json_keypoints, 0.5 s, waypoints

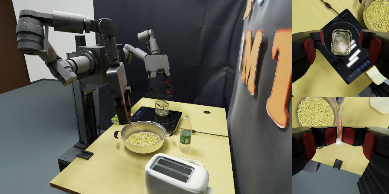R 389 -423 222, 13 8 -99, 31 -95 -4, 2. L 444 53 218, 30 -28 -91, -67 -74 1, 106. Camera 750 -1147 652, -32 88 -34, 94 34 0
{"right": {"points": [373.9, -433.5, 340.8, 385.5, -412.9, 222.6, 392.3, -434.1, 221.7]}, "left": {"points": [408.4, 86.9, 328.0, 401.5, 6.5, 219.2, 486.2, 99.7, 217.8]}}

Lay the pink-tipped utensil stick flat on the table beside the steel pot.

{"right": {"points": [377.5, -476.1, 286.8, 388.4, -460.4, 167.9, 396.3, -478.8, 167.9]}, "left": {"points": [406.0, 83.0, 328.2, 399.8, 2.9, 219.1, 484.3, 96.3, 218.4]}}
